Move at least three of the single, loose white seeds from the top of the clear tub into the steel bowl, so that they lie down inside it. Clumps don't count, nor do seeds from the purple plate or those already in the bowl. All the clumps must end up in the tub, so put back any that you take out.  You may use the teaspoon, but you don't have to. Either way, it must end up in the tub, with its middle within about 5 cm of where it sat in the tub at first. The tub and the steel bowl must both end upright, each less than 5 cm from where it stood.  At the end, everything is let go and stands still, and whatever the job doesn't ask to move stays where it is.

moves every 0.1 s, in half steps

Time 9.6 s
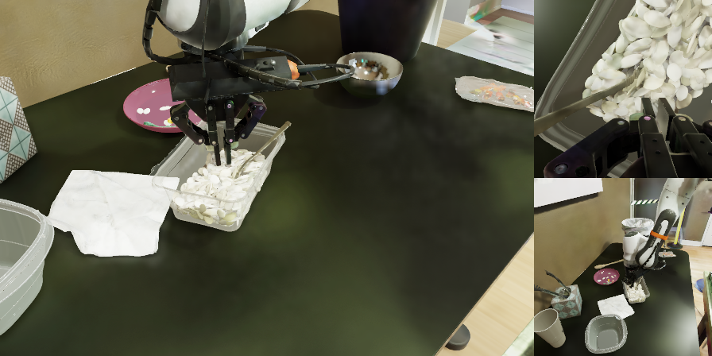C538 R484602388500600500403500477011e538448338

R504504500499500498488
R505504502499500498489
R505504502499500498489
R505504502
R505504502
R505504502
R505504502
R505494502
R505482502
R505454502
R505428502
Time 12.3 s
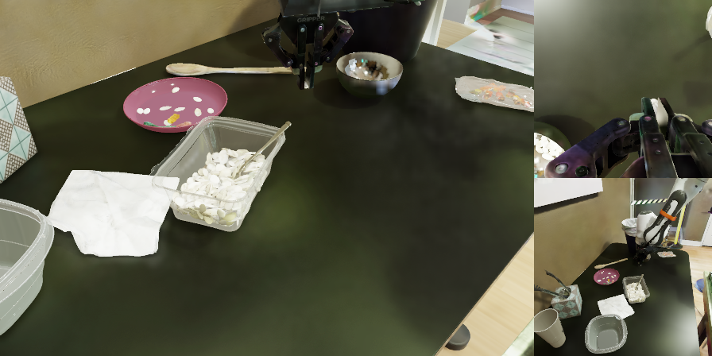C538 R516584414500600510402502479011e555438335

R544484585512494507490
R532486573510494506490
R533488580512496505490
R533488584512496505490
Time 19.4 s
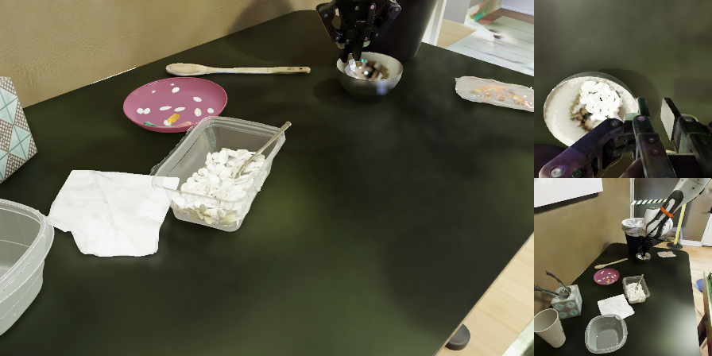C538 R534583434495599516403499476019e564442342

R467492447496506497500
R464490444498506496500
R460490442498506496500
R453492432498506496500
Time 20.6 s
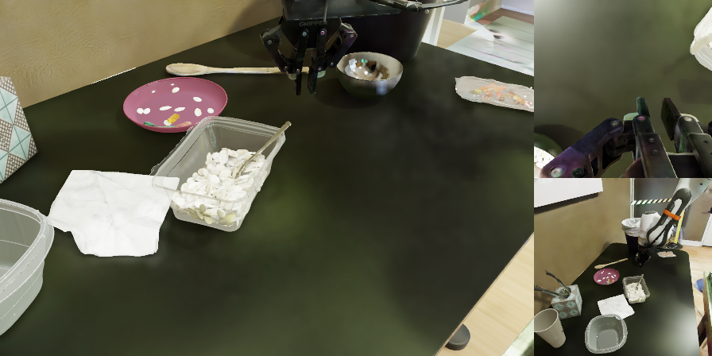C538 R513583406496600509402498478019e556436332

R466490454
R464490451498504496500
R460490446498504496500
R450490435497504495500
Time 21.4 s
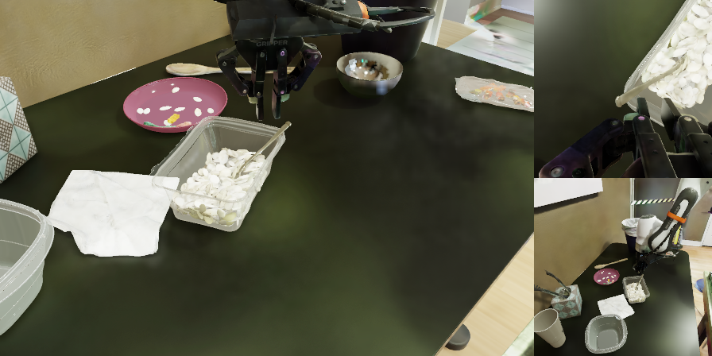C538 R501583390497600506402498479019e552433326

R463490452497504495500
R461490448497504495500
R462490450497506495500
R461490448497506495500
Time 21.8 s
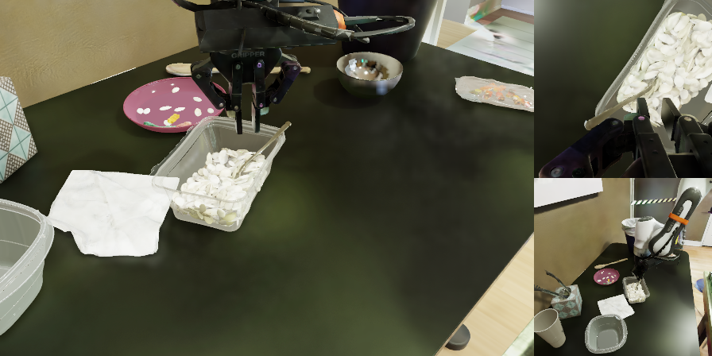C538 R493584380498600504402498479019e549433323

R464490455497504495500
R471494463497504495500
R477498471496504496500
R482500478496506497500
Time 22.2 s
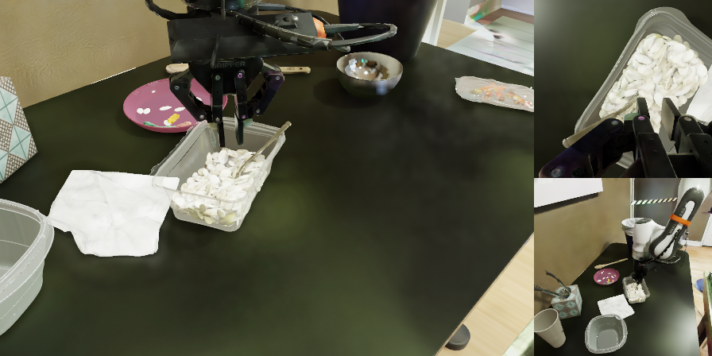C538 R489584374498600502402499479019e548432322

R482502482496506497500
R483504484498506496500
R482504487498506496500
R483508488496504497500
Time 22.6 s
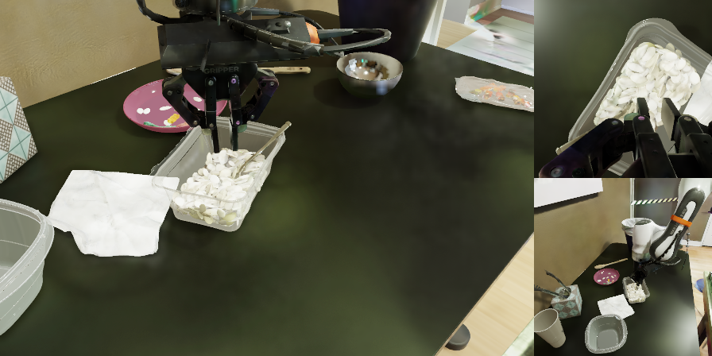C538 R487584371499600501402499480019e547432321

R488514493496504497500
R488518495496504497500
R487516497496506497500
R487514500498506496500
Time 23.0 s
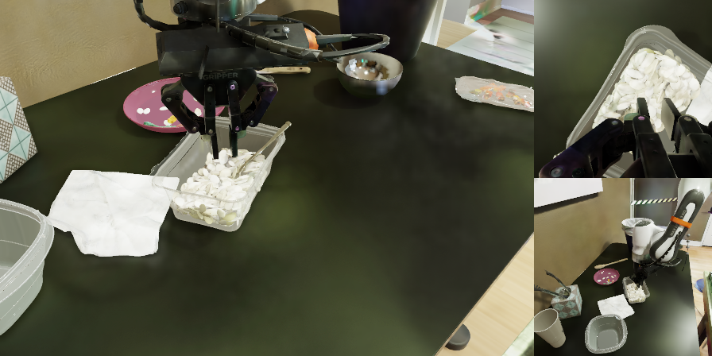C538 R487585370499600500402499480019e546433322

R486508503
R485506505
R486504507
R488504508
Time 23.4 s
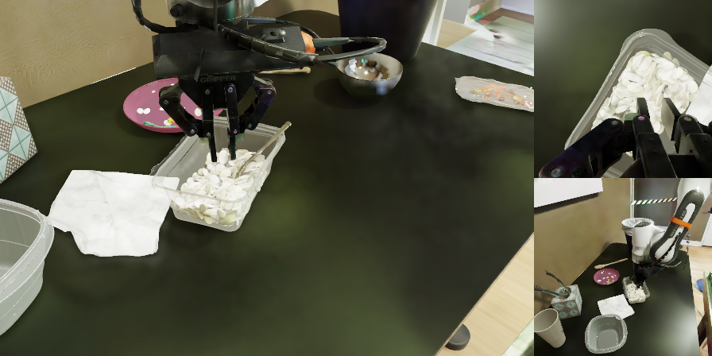C538 R487586369499600500402499481019e546433322

R489504510
R494504510
R497504508
R501504506
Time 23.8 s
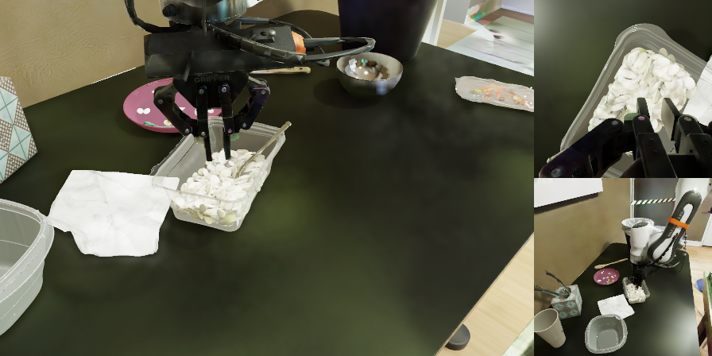C538 R485586370500600500402500483019e545434323

R502502504
hold
hold
hold
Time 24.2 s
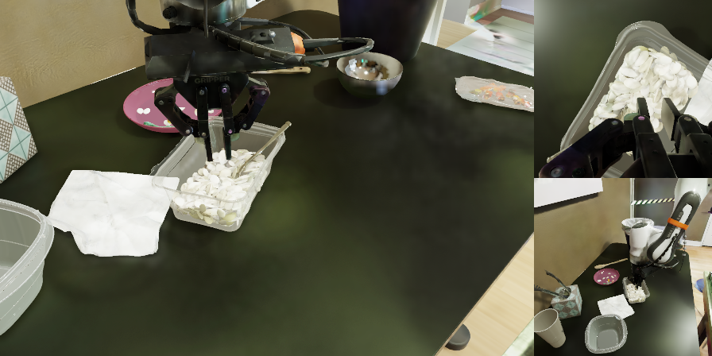C538 R485587370501600500402501482019e545434323

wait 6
R500512500
R498526501
R496544502
R493556504
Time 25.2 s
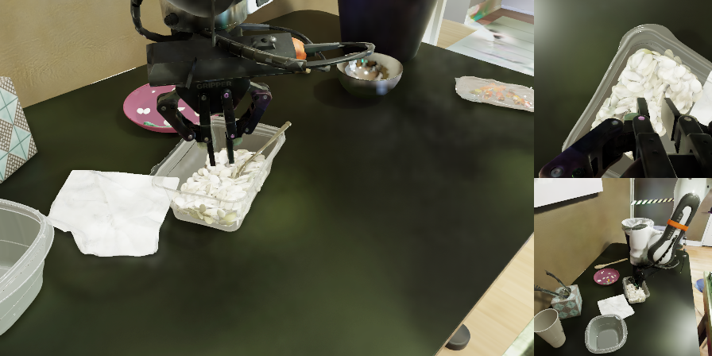C538 R486589370502600500402502482019e544435324

R488558508
R487554509
R487548509
R487540509
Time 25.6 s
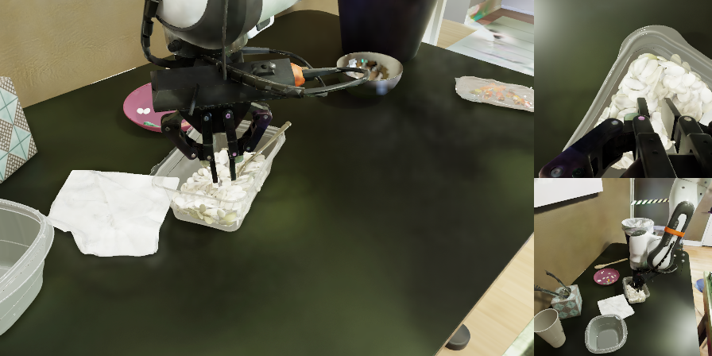C538 R486595369503600499402503482019e541439327

R486528507501500506500
R489524505501500506500
R491522504503500505500
R493520504503500505500
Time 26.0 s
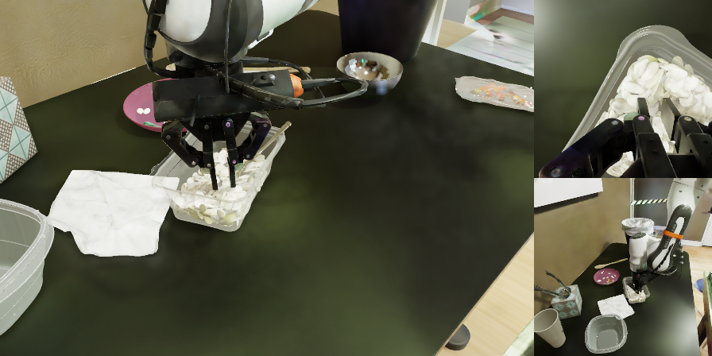C538 R486598369503600499402502482019e539440329

R495520503
R494518501
R494516501
R494516501
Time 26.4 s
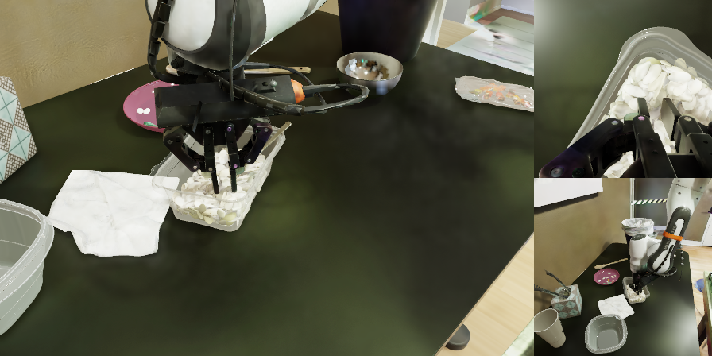C538 R486599369503600499402502482019e538441330

R494514501
R495512503
R495512503
R495510503
R495510503
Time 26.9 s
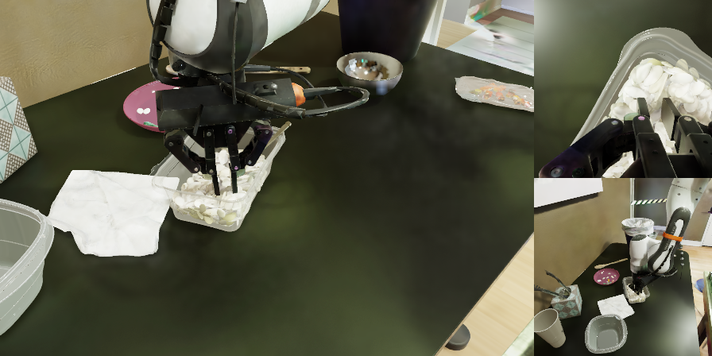C538 R487600369503600499402502482019e538442330

R494508501
R496508500
R499506498
hold
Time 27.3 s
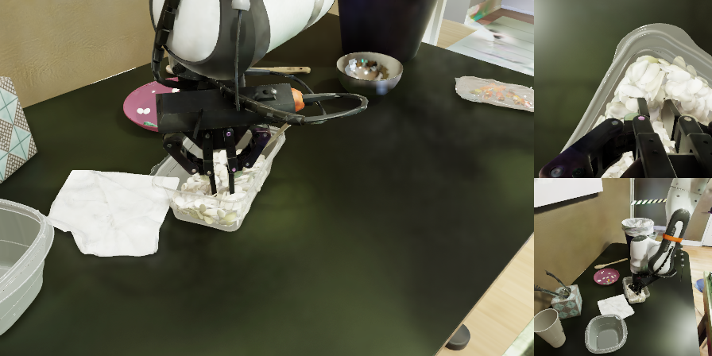C538 R486601370500600500402500482019e538442331

hold
hold
hold
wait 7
R501504497
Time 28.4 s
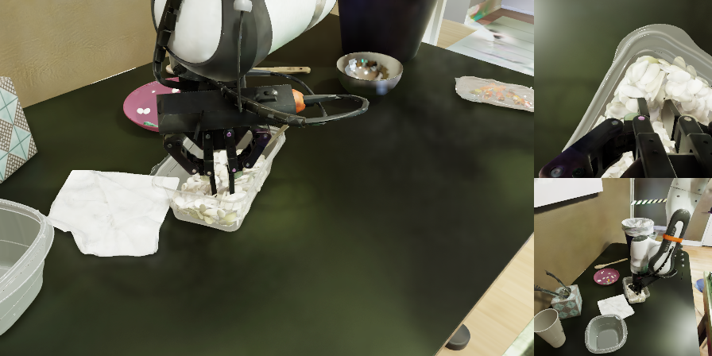C538 R486601370500600500402500482019e538442331

R501504497500500500480
R501504497500500500480
R504504498499500498483
R504504500499500498491
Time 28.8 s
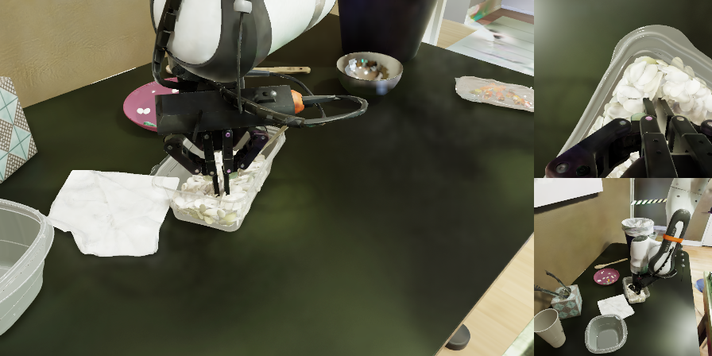C538 R485601369500600500402500482009e538442330

R504504500499500498491
R504504500499500498491
R504504500
R504504500
R504504500
R504504500
R504492500
R504480500
R504450500
R504420500
R520388523
R532362547
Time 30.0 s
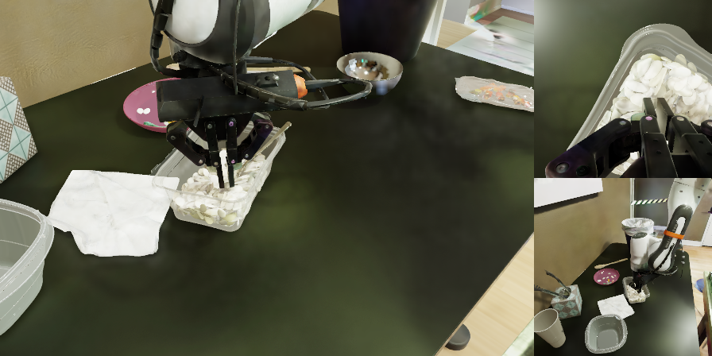C538 R488596371502600500401502483009e540439328

R546378566504498504491
R554408574507498505491
R555440571507498505491
R541462551505496506491
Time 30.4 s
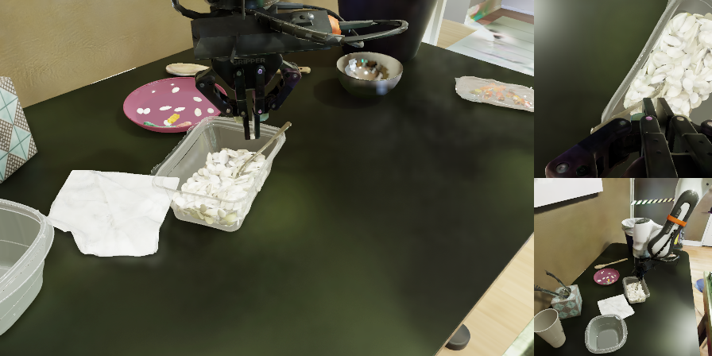C538 R497586382502600502401502484009e548434325

R538470555507496505491
R536470565508496507491
R540470576511494508491
R530470570511494508491
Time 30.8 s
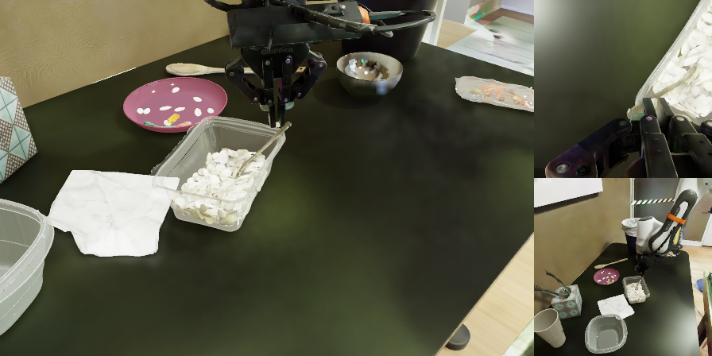C538 R504586388502600504401502484009e551434327

R531472576512494507491
R531472581512494507491
R534474590514494506491
R525476581512494507491
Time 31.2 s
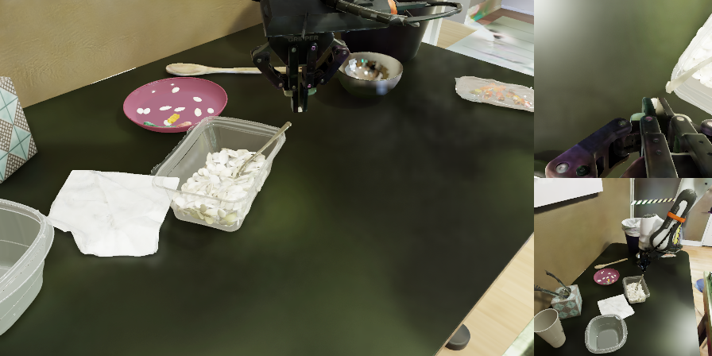C538 R513585398501600508401502485009e554434328

R526480585512494507491
R528482589512494507491
R534482597514494506491
R527482587512494505491
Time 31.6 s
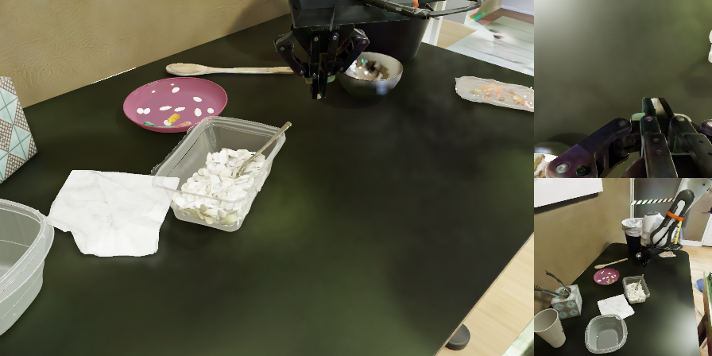C538 R519584406500599511401501485009e556435331

R528482589512494505491
R528482593513494505491
R534480601514494506491
R526482590513494505491
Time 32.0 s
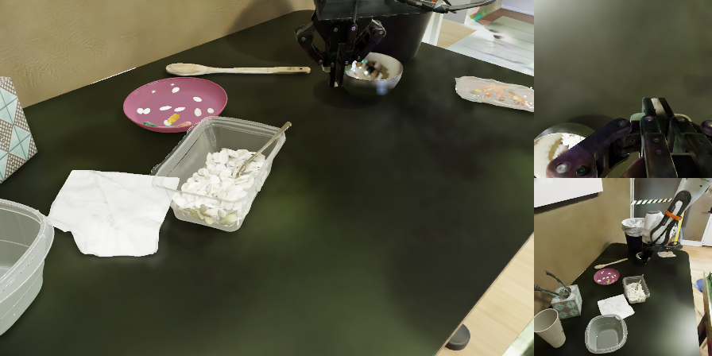C538 R527584417499599515401502485009e558437335

R529482590513494505491
R531482594514494506491
R537480602514494506491
R529480590513494505491
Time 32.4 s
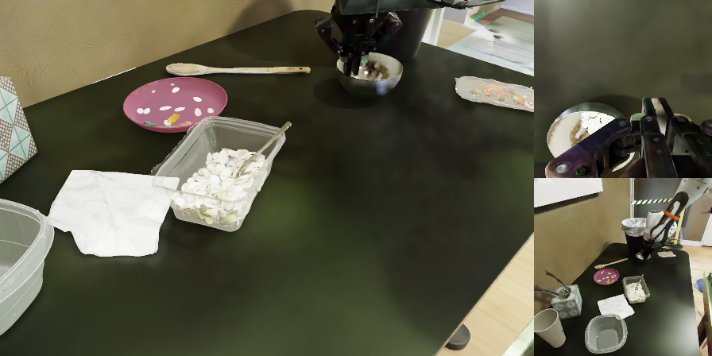C538 R535585426499598518401502485009e561440339

R530482592512494505491
R529482595510494506491
R534482601510494506491
R525482590508496507491
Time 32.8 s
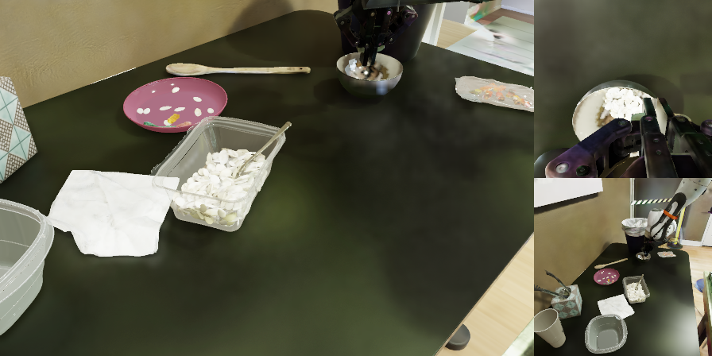C538 R543585436499598521401502484009e564443343

R518504582507496505491
R513524576505496506491
R511540577504496507491
R504530567504496507491
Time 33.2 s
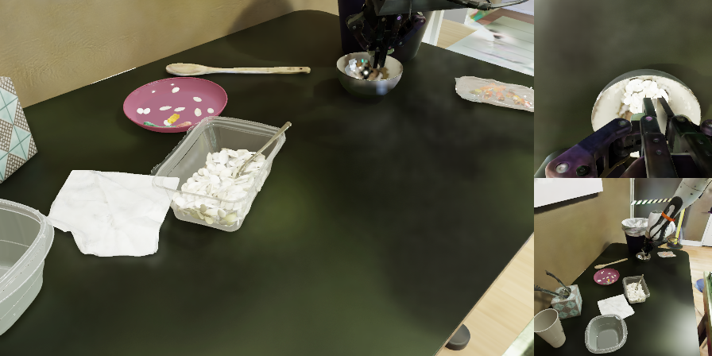C538 R549590443499598521401503484009e566448349

R497534557505496506491
R485530547506496508491
R479528539508496507491
R480520537508496507491
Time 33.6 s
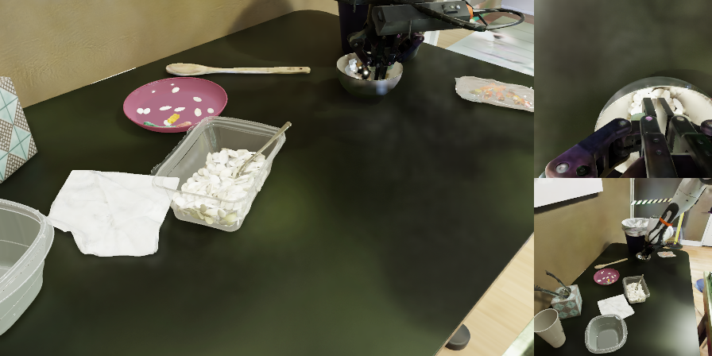C538 R550599445499598520401502483009e567454354

R482514536508496507491
R485506537507496505491
R485500537507498505491
R486494536509498505491
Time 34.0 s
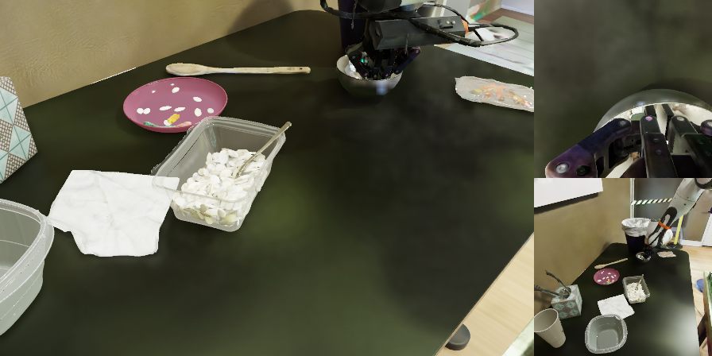C538 R549604445498598520401501483009e566458356

R486492536509498505491
R488492535509498505491
R487490533509498505491
R487490533509498505491
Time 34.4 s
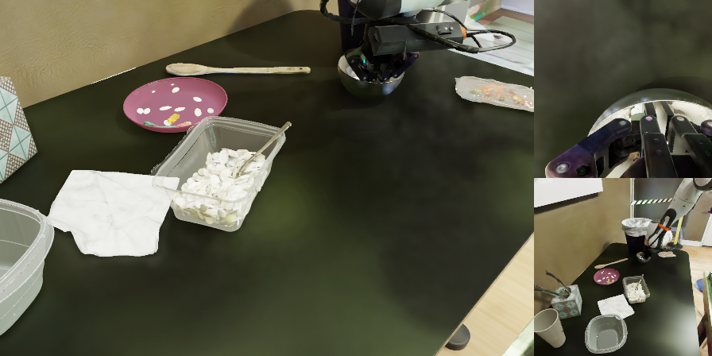C538 R549605445498598521401501483009e566459357

R489488532506498504491
R488488530506498504491
R490486529506498504491
R489484528506498504491
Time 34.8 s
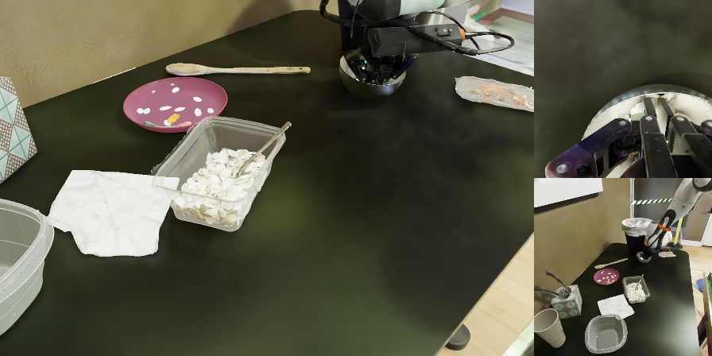C538 R549606446497598521401501483009e566460358

R489484528506498504491
R489484528506498504491
R489484528506498504491
R490486525506498504491
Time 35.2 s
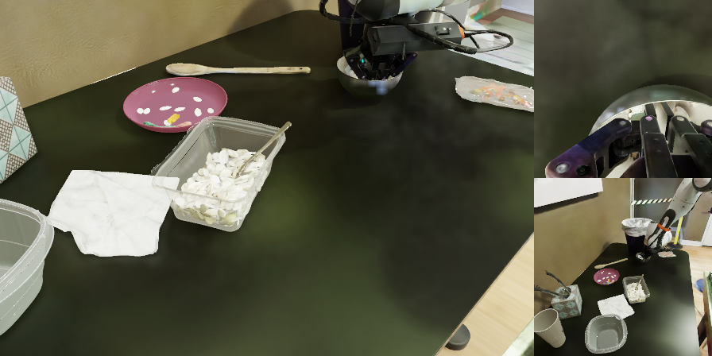C538 R549606447497598522401501483009e566460358

R491488518
R491492509
R493494504
R496496500
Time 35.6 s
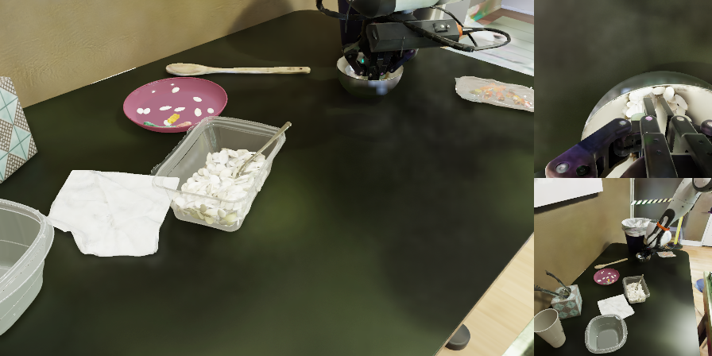C538 R548604450496597524402500482009e566460358

hold
hold
hold
hold
R501498497500500500514
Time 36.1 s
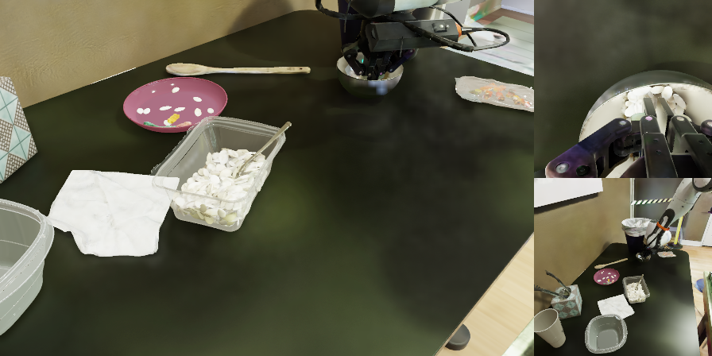C538 R547604450496597524402500482009e566460358

R501498497500500500514
R501498497500500500514
R501500497500500500505
hold
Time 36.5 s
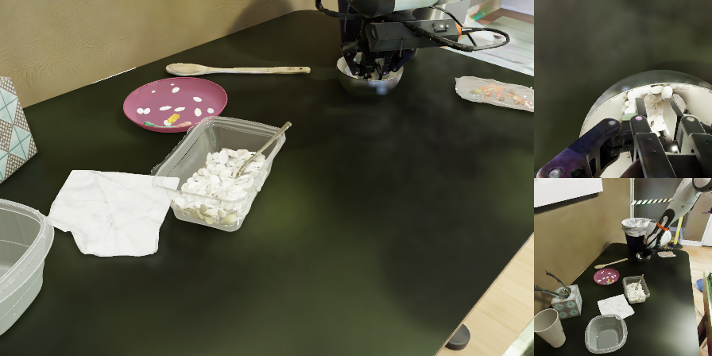C538 R547604450496597524402500482023e566460358

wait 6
R501478497
R502456499
R501420497497500499500
R500390491495502498500
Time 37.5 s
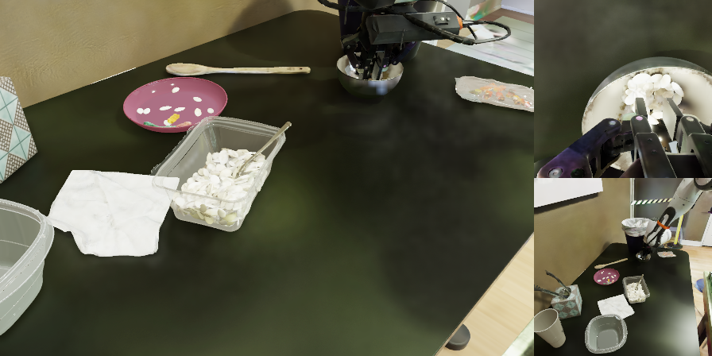C538 R547599451495597526402500483022e567457356

R478378460490504498500
R456378430486506498500
R441412409486506498500
R436446398487508497500
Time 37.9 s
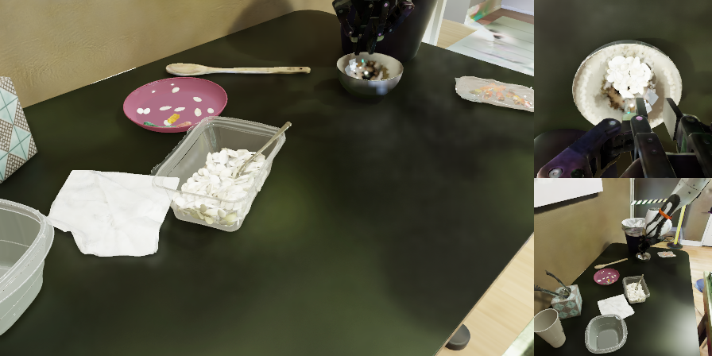C538 R542585447495597523402499483022e566448348

R438476397487510497500
R458490420489510496500
R464494427491510495500
R463490429491510495500
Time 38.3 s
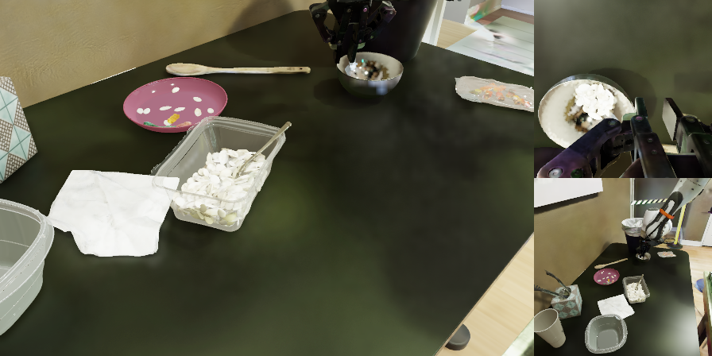C538 R532584435495598519401498484022e562443343

R456488424491510495500
R465486439493508495500
R464484437493508495500
R464484435493508495500
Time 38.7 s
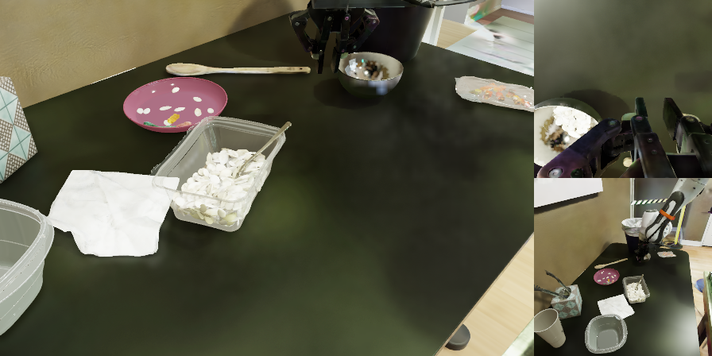C538 R524584426495598517401497486022e559440339

R456486426493510495500
R468486440495508494500
R464486437494508492500
R464484435494508492500
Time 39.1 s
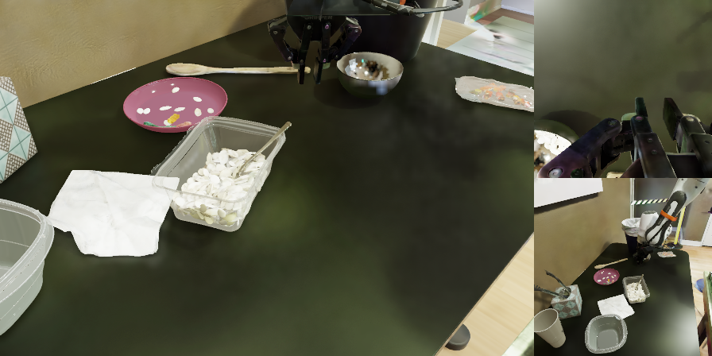C538 R515584416495599514401497488022e556438336

R458486429494508492500
R470484444495508494500
R469484442495508494500
R465484439495508494500
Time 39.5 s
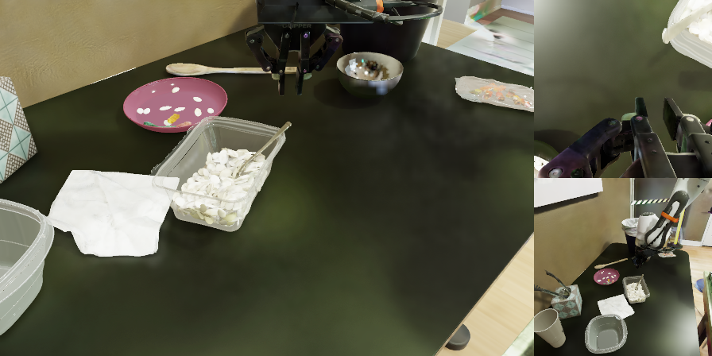C538 R509584408495599512401497490022e553437333

R456486430494508492500
R465486444495506494500
R461484439495506494500
R458484438495508494500
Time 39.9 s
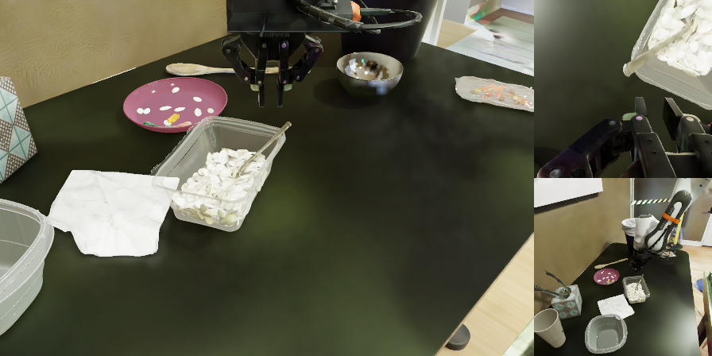C538 R501584398496599510400497492022e550436329

R452484430494508492500
R463484443495508494500
R460484442495508494500
R459486440495508494500
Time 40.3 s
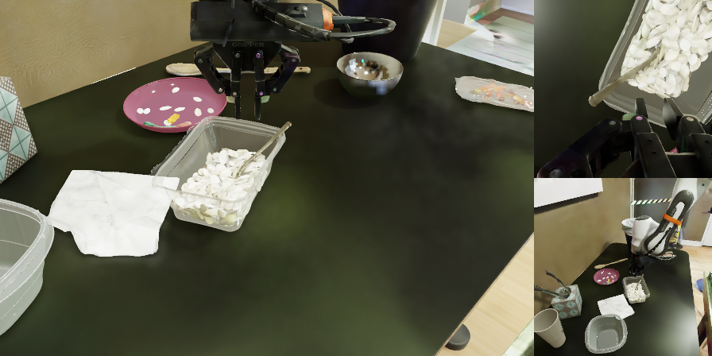C538 R493584390497600507400497494022e547435326

R453486432495508494500
R462486445495508494500
R460486442495508494500
R460486442495508494500
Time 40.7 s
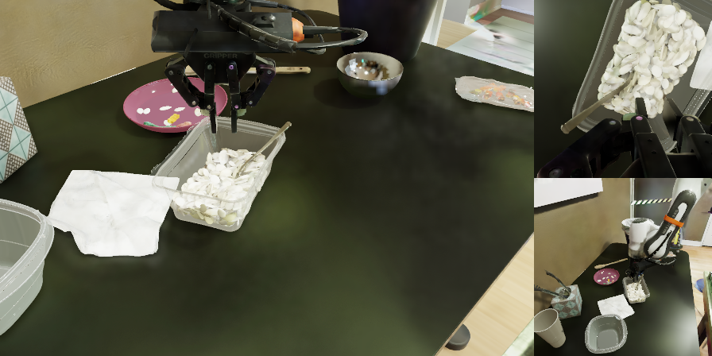C538 R485584381497600505400498495022e545435324

R457486441495510494500
R464486449495508494500
R470490457495508494500
R477494467496510496500
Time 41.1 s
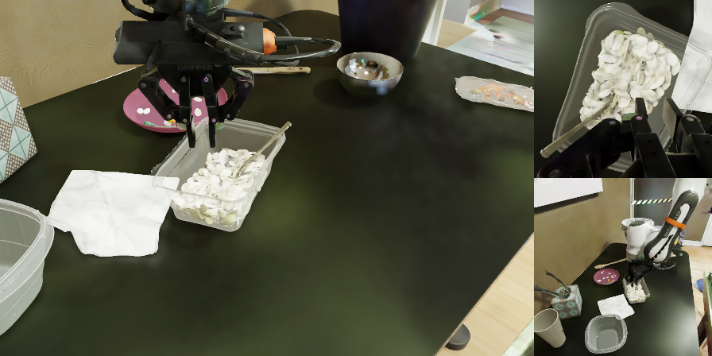C538 R480584373498600503400498496022e543435322

R480496472496510496500
R481498476496508496500
R483500479495508494500
R485500483495508494500
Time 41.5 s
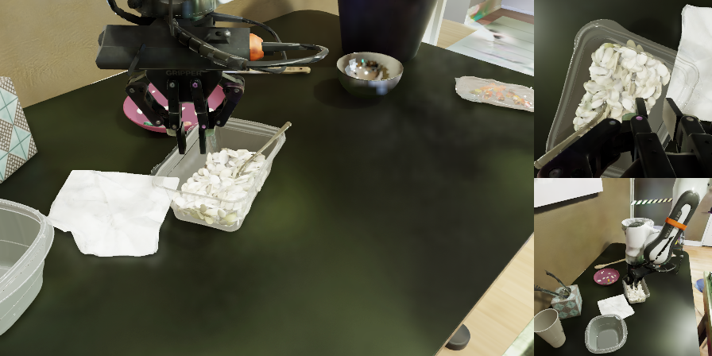C538 R477584370498600502400498498022e542435322

R487506487495508494500
R487510491496508496500
R488516493496508496500
R488514495496506496500
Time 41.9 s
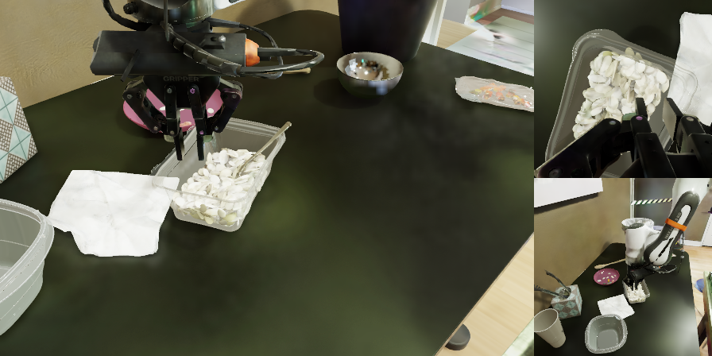C538 R477585368499600501400499499022e542435322

R486510498496506497500
R485504501498506496500
R486502503498506496500
R486500503498506496500
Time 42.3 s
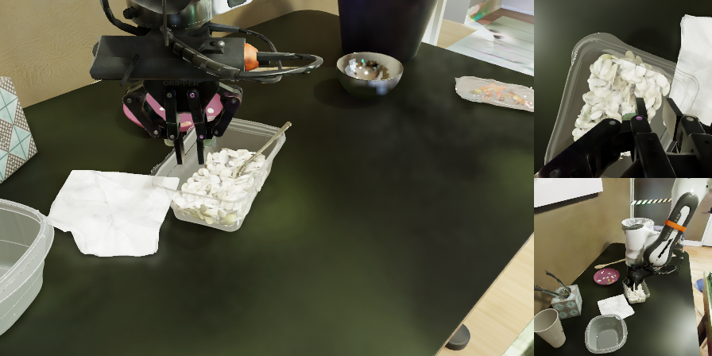C538 R477586368499600501400499499022e541435322

R487500504498506496500
R490502503
R495502503
hold
